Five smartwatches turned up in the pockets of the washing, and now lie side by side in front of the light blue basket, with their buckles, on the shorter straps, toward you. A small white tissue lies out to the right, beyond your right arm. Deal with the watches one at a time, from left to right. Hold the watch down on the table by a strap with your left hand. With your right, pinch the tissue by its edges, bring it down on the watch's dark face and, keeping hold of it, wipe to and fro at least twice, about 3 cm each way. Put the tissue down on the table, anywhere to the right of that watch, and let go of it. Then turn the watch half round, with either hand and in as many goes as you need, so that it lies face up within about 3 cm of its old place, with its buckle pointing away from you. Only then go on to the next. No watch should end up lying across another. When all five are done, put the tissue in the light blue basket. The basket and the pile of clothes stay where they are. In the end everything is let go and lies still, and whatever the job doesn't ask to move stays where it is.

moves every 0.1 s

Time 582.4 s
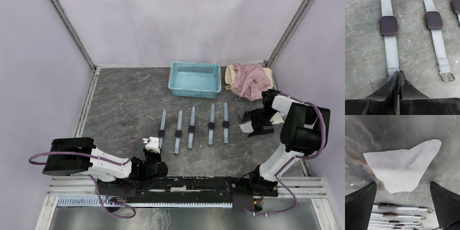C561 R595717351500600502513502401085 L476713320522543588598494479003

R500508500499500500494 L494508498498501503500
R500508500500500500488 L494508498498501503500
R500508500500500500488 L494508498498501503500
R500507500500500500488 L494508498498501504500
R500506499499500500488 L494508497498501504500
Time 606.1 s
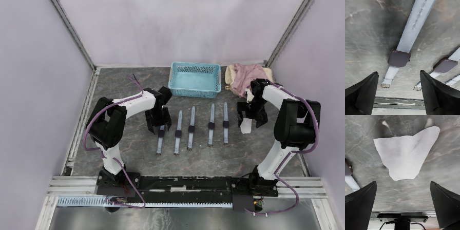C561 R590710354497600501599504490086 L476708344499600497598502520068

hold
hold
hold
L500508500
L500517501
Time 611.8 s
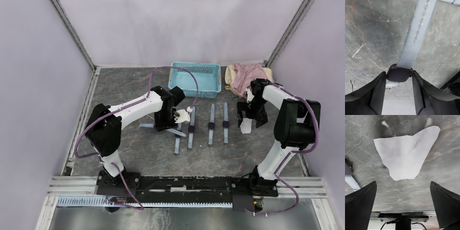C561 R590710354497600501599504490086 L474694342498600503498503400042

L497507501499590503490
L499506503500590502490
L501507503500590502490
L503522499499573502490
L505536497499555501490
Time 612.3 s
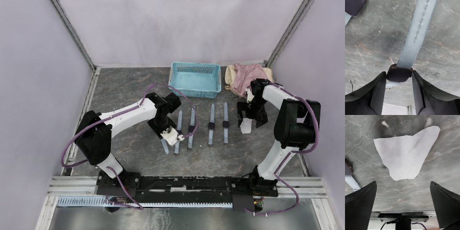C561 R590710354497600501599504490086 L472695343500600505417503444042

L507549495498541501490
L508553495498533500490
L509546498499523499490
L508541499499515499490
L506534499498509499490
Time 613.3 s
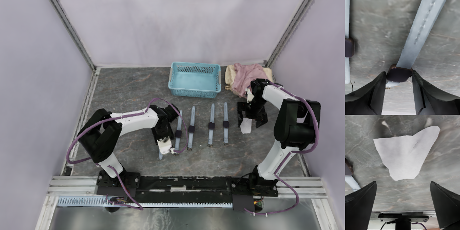C561 R590710354497600501599504490086 L475710344503600507404505474042

L496518491495503502490
L495518491495503503490
L495518490495503503520
L496516491495502502520
L498509494497501501517
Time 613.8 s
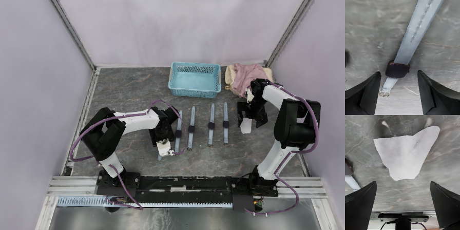C561 R590710354497600501599504490086 L473714343500600504403501476060

L501503497
L502501498
L501501498
hold
L500489499500498499500
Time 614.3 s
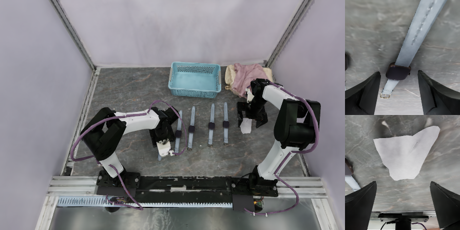C561 R590710354497600501599504490086 L474714342501600503403502476061

L499478499501496499500
L501475500504489497500
L503472502508482495500
L505472503511476492500
L505474504512473492500
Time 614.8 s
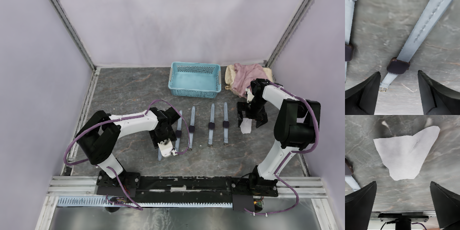C561 R590710354497600501599504490086 L475710340504600507407506465061

L503478503512471492500
L503482502512470492500
L504485501512469490493
L505485502513469489493
L507486503513469488486
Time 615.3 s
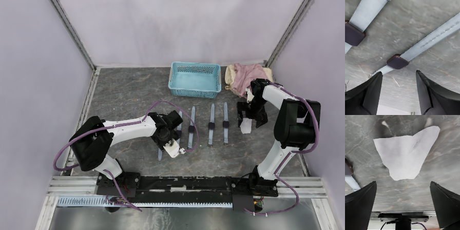C561 R590710354497600501599504490086 L477707337508598518421517441053

L509486503513469487486
L510487503512469485486
L510488503512469484486
L510488503512469483486
L511487504513469482486
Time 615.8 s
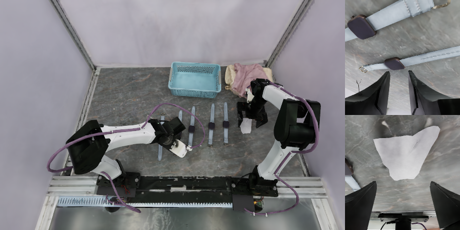C561 R590710354497600501599504490086 L479707333512595529445531423028

L512487504512470481486
L512487505512470480486
L513487505512470479488
L513487505512470478491
L513486505512471477495
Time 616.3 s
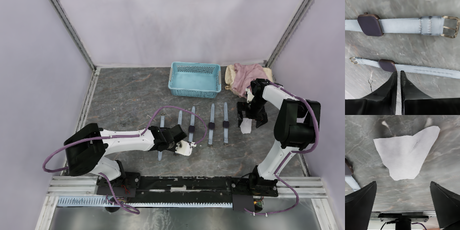C561 R590710354497600501599504490086 L482708330517590541473544414005

L514485505512471476500
L514485506511471475500
L515485506511471474500
L515485506510472473500
L515484505510472473500
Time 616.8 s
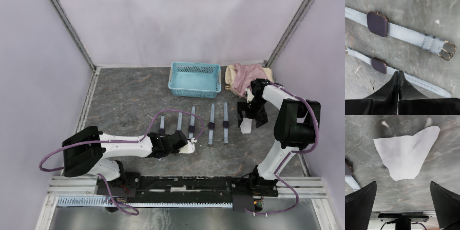C561 R590710354497600501599504490086 L485709327521583551506551414002

L516483505510473471500
L516482505510473471500
L515483505510474470500
L516482506510474469500
L516482506509474468500
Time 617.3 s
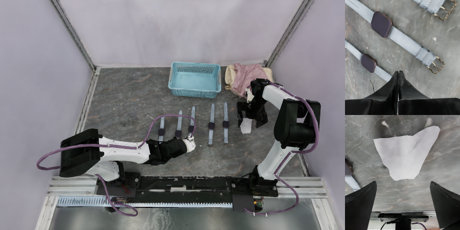C561 R590710354497600501599504490086 L488710323526575561536551422002

L516481506509474467500
L516480505508475467500
L516479505508476466500
L516479505508477465500
L516479505508477465500
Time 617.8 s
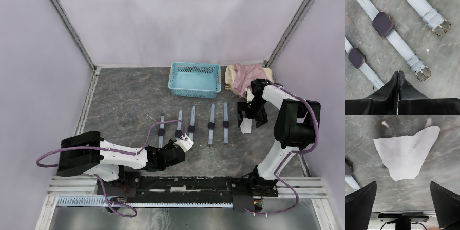C561 R590710354497600501599504490086 L491711320532565569563540434002

L516479505507478465500
L516478505507479465500
L513479507506481470500
L512480506506482471500
L512482506505483471500
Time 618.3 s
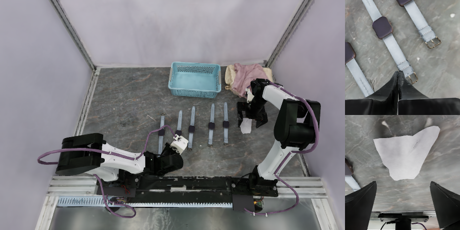C561 R590710354497600501599504490086 L495709318537554576581522445002

L509484505505485474500
L507485507505487480500
L506483509505489484500
L506483510504491487500
L504485509504492490500
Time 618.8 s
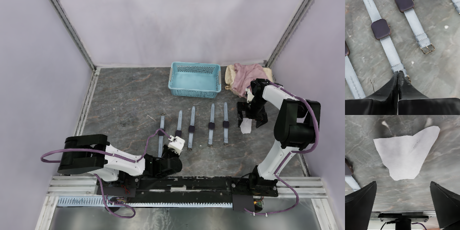C561 R590710354497600501599504490086 L496709318539549578586511451002

L502486508504493492500
L502487508504493492500
L502488507504494493500
L501491506503496495500
L501494503502498497500
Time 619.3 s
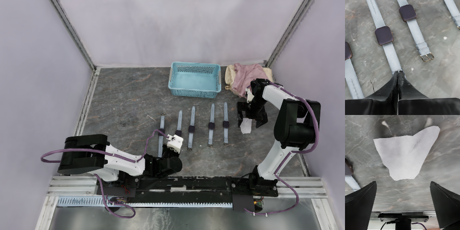C561 R590710354497600501599504490086 L497706320537543582589507456002

L500497502
hold
hold
hold
hold
R500509499 L499511499
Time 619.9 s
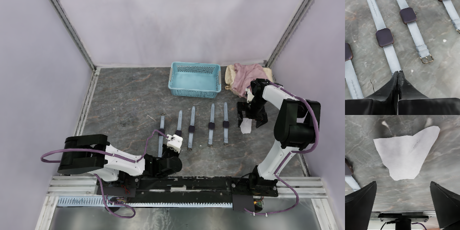C561 R590710354497600501599504490086 L497706320537542583590506457002

R501517499 L500520498499501501500
R501520498 L500523498
R500523495 L502521499
R499519494 L504512499
R499516495 L506508499
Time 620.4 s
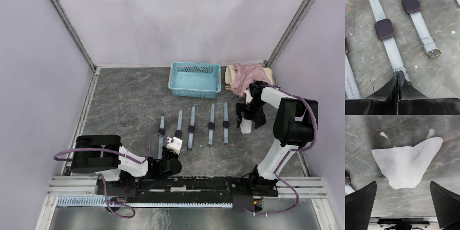C561 R590715355497600502599504490086 L496712320536543583590508457002

R500513494 L503509498499501500500
R500513493497500500500 L500511497498501502500
R500513491496500500500 L499510497498501502500
R499512491496500500500 L499509497498502502500
R499509491496500500500 L499509497498502502500
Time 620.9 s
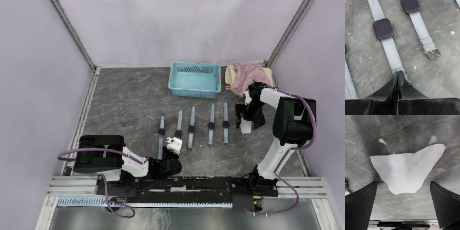C561 R590717355497600501599504489086 L497713320537542583590507457002

R499507491 L499509497498502503500
R500507491497500500494 L499509497498502503500
R500507491497500500494 L499508497498502503500
R500507491497500500488 L499508497498502503500
R500505492497500500488 L499508496498502503500
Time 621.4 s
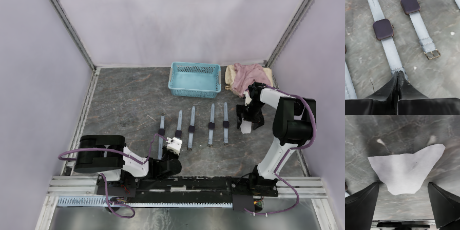C561 R590718355497600501599503489075 L497713320537542583590506457002

R500505493497500500488 L499508496498502503500
R499505493498500500488 L498508497498502504500
R499505494498500500488 L498507497498502504500
R499505495498500501488 L498507497498502504500
R499505495498500501488 L498507497498502504500
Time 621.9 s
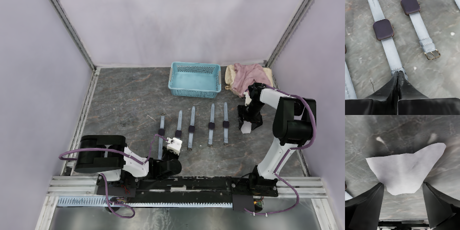C561 R590718354497600500599503489061 L497713320536542583590506457002

R499505495498500501488 L498507497498502504500
R499505495498500500494 L498507497498502504500
R499505495498500500494 L498507497498502504500
R499504495506500500494 L498507497498502504500
R499504495513500499504 L498507497498502504500
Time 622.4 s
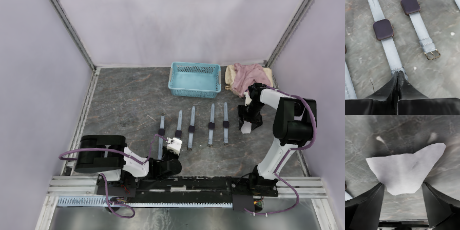C561 R590718354497600504599503490060 L497713320536542583590506457002

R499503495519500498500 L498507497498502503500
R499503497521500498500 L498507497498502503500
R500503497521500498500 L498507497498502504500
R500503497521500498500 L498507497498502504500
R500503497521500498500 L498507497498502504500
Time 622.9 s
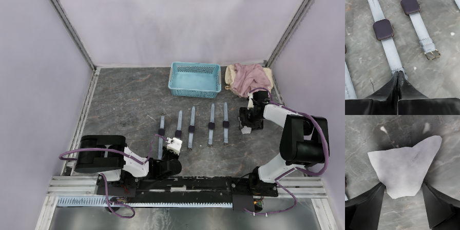C561 R590716354501594534599503490060 L497713320536542583590506457002

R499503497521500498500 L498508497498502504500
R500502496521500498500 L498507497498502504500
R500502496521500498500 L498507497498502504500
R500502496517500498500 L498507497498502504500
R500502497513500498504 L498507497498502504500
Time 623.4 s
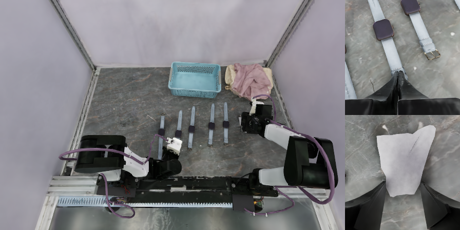C561 R591715353504580559600502491054 L497713320536542583590506457002

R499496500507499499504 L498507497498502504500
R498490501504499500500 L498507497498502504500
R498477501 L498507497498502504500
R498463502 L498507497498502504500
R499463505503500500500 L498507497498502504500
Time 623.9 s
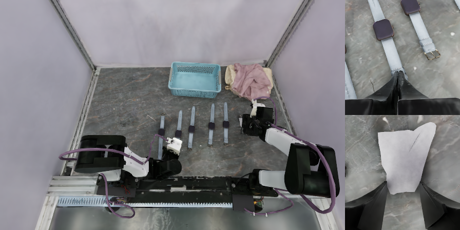C561 R591712350504580560600502491050 L497713320536541583590506457002

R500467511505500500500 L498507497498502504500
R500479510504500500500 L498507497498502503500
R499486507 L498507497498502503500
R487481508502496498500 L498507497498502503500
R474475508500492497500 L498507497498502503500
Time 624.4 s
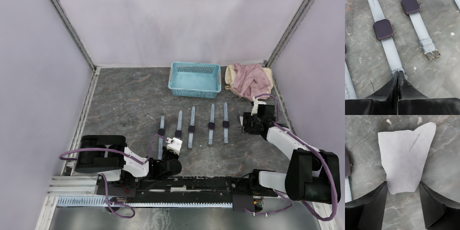C561 R589709350503581559600502493050 L497713320536542583590506457002

R462474507499488496500 L498507497498502503500
R459476503497488496500 L498507497498502503500
R461483499496490496500 L498507497498502503500
R462487497495491496500 L498507497498502503500
R462492497494491496500 L498507497498502503500
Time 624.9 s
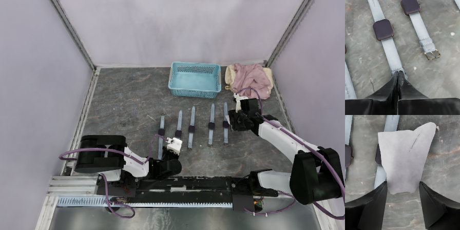C561 R571703350494584553599498515050 L497713320536541583590506457002

R462495497494491495500 L498507497498502503500
R461495497494491496500 L498507496498502503500
R461494498495491496500 L498507496498502503500
R461493499496491497500 L498507497498502503500
R460493499496490497500 L498507497498502503500
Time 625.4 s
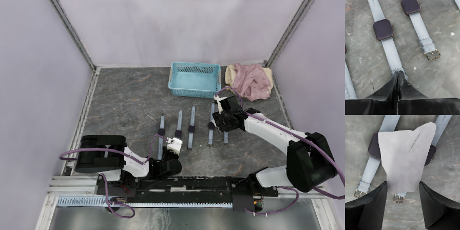C561 R554704348489590543594495533050 L497713320536541583590506457002

R460493498496490497500 L498507497498502503500
R459493498496490498500 L498507497498502503500
R459494497496489498500 L498507497498502503500
R459494497496489498500 L498507497498502503500
R457494496495488499500 L498507497498502503500
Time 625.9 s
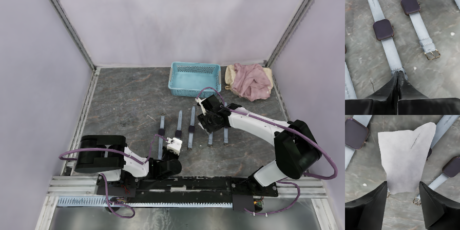C561 R537704346486593534587495549050 L497713320536541583590506457002

R456494496495488500500 L498507497498502503500
R456495495495487500500 L498507497498502503500
R456497493495486501500 L498507496498502503500
R458499493495486501500 L498507496498502503500
R463500494496487501500 L498507497498502503500
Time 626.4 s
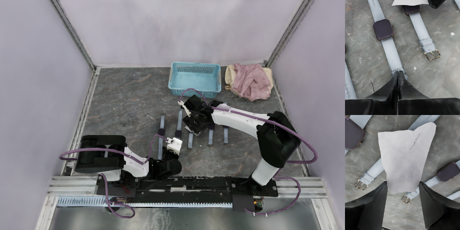C561 R521705344481595525578499563050 L497713320536541583590506457002

R469500495497488501500 L498507497498502503500
R479498497498491501500 L498507497498502503500
R482497498498492501500 L498507497498502503500
R483497499499493501500 L498507497498502503500
R483498499499493502500 L498507497498502503500
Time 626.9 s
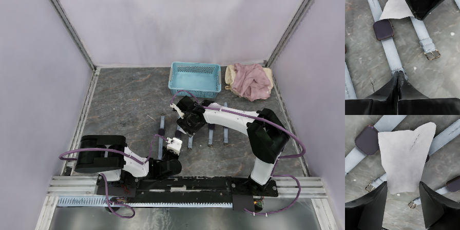C561 R514707343480596520572500570050 L497713320536541583590506457002

R483498498499494502500 L498507497498502503500
R484498498499494502500 L498507497498502503500
R484497500500494502500 L498507497498502503500
R484497500500494502500 L498507497498502503500
R485497500500495502500 L498507496498502503500
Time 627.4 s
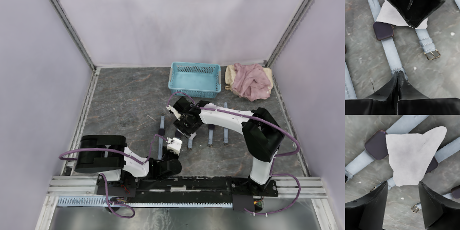C561 R510709342479596518568502573049 L497713320536541583590506457002

R487496500500496502500 L498507496498502503500
R490495500500497502500 L498507497498502503500
R492494501500497502500 L498507497498502503500
R493494501 L498507497498502503500
R493494501 L498507497498502503500
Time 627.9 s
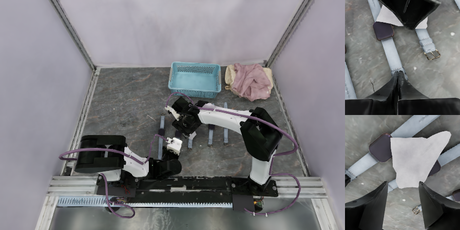C561 R509709342478596517567503574049 L497713320536541583590506457002

R494494501 L498507497498502503500
R494495501 L498507497498502503500
R496497500 L498507497498502503500
L498507497498502503500
L498507497498502503500
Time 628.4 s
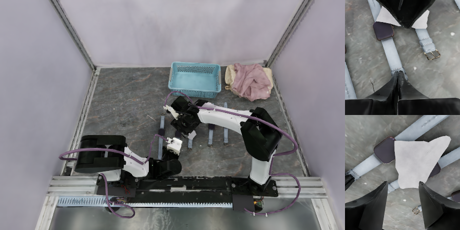C561 R507707342476596516565503575049 L497713320536541583590506457002

L498507497498502503500
L498507496498502503500
L498507496498502503500
R506502502502506501525 L498507497498502503500
R511505503503512502525 L498507497498502503500
R516508504504518503518 L498507497498502503500
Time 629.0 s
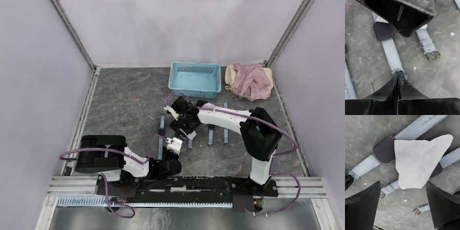C561 R508710341477596516567504574073 L497713320536541583590506457002

R519508505505521504500 L498507497498502503500
R513499509507518505500 L498507497498502503500
R507496513507514505500 L498507497498502503500
R502497514507510505500 L498507497498502503500
R503500511506508504500 L498507497498502503500
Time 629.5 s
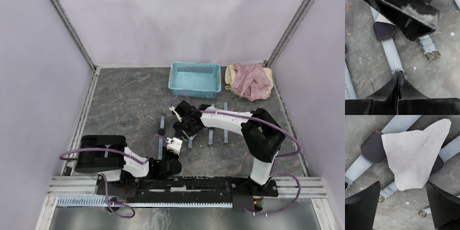C561 R511713341478595520575504566074 L497713320536541583590506457002

R505504508505507502500 L498507497498502503500
R505505507504506502500 L498507497498502503500
R505504508504506502500 L498507496498502503500
R505504507503506501500 L498507496498502503500
R505505507503506501500 L498507497498502503500
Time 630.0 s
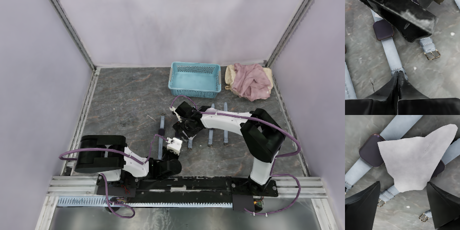C561 R511714341477595522576504565074 L497713320536541583590506457002

R506505507503505501500 L498507497498502503500
R506506506503505501500 L498507497498502503500
R507506506502505500500 L498507497498502503500
R507506506502505500500 L498507497498502503500
R507505506502505500500 L498507497498502503500
R507506506502505500500 L498507497498502503500
R507506506502505500500 L498507497498502503500
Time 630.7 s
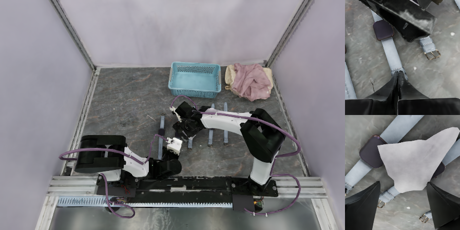C561 R511714342476595522576504564074 L497713320536541583590506457002

R507505505502505500500 L498507497498502503500
R507505505502504500500 L498507497498502503500
R507505505502504499500 L498507497498502503500
R507505505502503499500 L498507497498502503500
R507505505501503499500 L498507496498502503500
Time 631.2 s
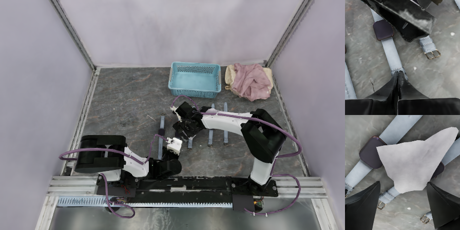C561 R511714342475594523577505563074 L497713320536541583590506457002

R507505505501503499500 L498507496498502503500
R507505505501503499500 L498507497498502503500
R507505505501503499500 L498507497498502503500
R507497504501503499513 L498507497498502503500
R507488504501503499513 L498507497498502503500
R507489504501502498509 L498507497498502503500
R505489502 L498507497498502503500
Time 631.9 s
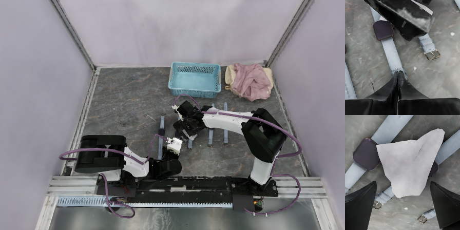C561 R513714343477594524579504561086 L497713320536541583590506457002

R501489499 L498507497498502503500
R500489499 L498507497498502503500
R499488499 L498507497498502503500
R498488500 L498507497498502503500
R497489501 L498507497498502503500
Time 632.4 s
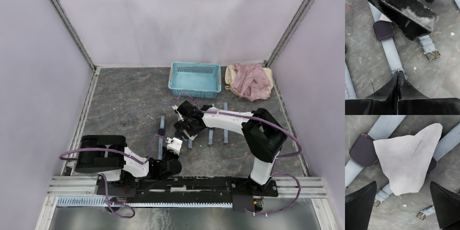C561 R514713343479595523579503561086 L497713320536541583590506457002

R496490502 L498507497498502503500
R497494501 L498507496498502503500
R498497501 L498507496498502503500
R500500500 L498507497498502503500
L498507497498502503500
L498507497498502503500
R501502502501500501500 L498507497498502503500
R502504504502501502500 L498507497498502503500
R502507504 L498507497498502503500
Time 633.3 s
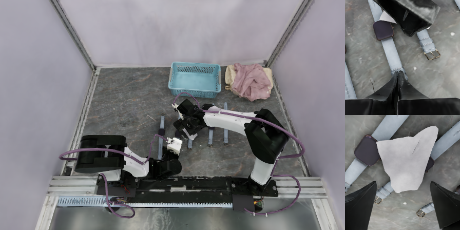C561 R513711344477594525579503561086 L497713320536541583590506457002

R501510502 L498507497498502503500
R502513501 L498507497498502503500
R503514500 L498507497498502503500
R503514501 L498507496498502503500
R503514500 L498507496498502503500
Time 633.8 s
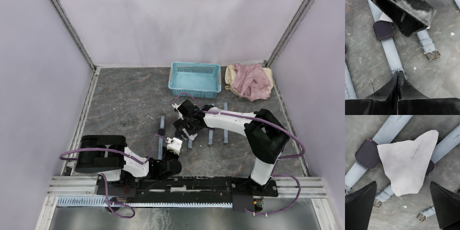C561 R512712344476593527579503561086 L497713320536541583590506457002

R503514500 L498507497498502503500
R504514499 L498507497498502503500
R505514499 L498507497498502503500
R505514498 L498507497498502503500
R505514498 L498507497498502503500
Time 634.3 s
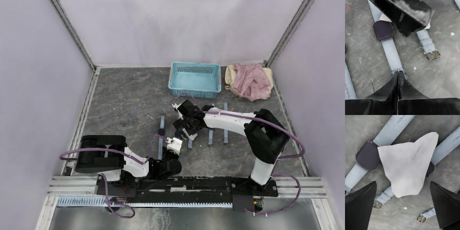C561 R512712344475593527579503561086 L497713320536541583590506457002

R505514498 L498507497498502503500
R505512498 L498507497498502503500
R503509500 L498507497498502503500
R502506501 L498507497498502503500
R501505500 L498507497498502503500
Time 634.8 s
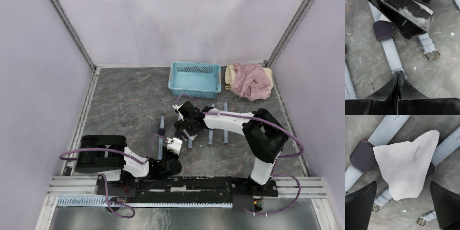C561 R513715344476593527580503560086 L497713320536541583590506457002

R501503499 L498507497498502503500
L498507497498502503500
L498507496498502503500
L498507496498502503500
R501500498 L498507497498502503500
R502501498 L498507497498502503500
R501501498 L498507497498502503500
